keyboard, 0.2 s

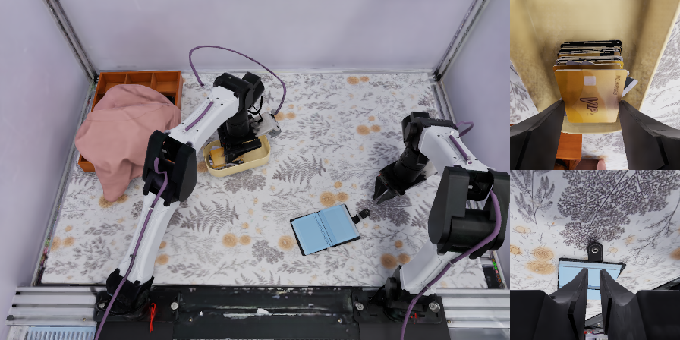R 309 897 431, -7 100 -6, 49 -2 -87, 13. L -90 910 583, 2 100 0, 30 -1 -96, 53. Camera 964, -1 87 50, 100 2 0

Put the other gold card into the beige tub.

L> x7
